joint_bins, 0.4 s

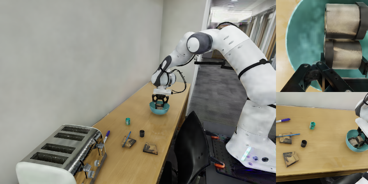R joints -24 48 -13 -100 17 147 28, 535 -384 46, 2 0 -100, 97 24 2, 59. Camera 240 706 607, 39 -85 -37, -90 -43 2

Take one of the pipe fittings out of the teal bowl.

131 104 123 125 122 105 132 55
